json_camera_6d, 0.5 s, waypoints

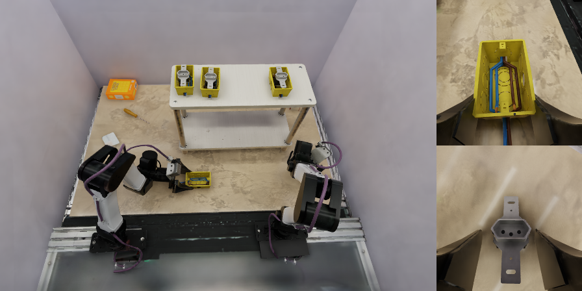R 371 107 1057, 56 4 83, 55 73 -40, 67. L -113 146 1012, 98 11 18, 0 86 -51, 60. Camera 983, 3 -50 -87
{"right": {"position": [0.371, 0.107, 1.057], "rotation": [0.624, -0.677, -0.389, 0.548, 0.735, -0.401], "gripper": 0.067}, "left": {"position": [-0.113, 0.146, 1.012], "rotation": [0.209, -0.502, -0.839, 0.002, 0.858, -0.513], "gripper": 0.060}}

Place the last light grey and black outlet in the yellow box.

{"right": {"position": [0.373, 0.107, 1.056], "rotation": [0.620, -0.675, -0.400, 0.537, 0.737, -0.411], "gripper": 0.068}, "left": {"position": [-0.114, 0.146, 1.013], "rotation": [0.210, -0.502, -0.839, 0.004, 0.858, -0.513], "gripper": 0.019}}
